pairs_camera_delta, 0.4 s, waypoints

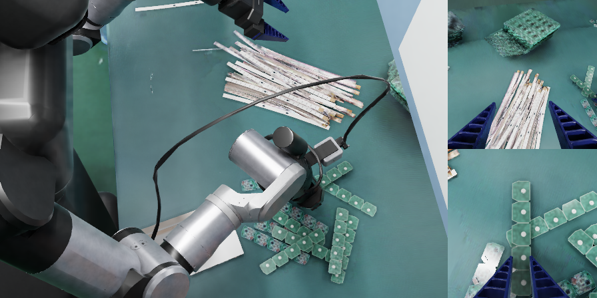R 179 81 1201, 42 13 90, 54 76 -36, 23. L 117 -244 1120, 81 31 50, -6 89 -46, 70. Camera 1138, 0 -43 -90

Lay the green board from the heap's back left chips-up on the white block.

R: position x=-18 y=-25 z=-46 rotation rx=+15.7 ry=-6.2 rz=+5.0 grip=-23 | L: position x=-1 y=+43 z=-9 rotation rx=-23.1 ry=-4.2 rz=+8.6 grip=-28
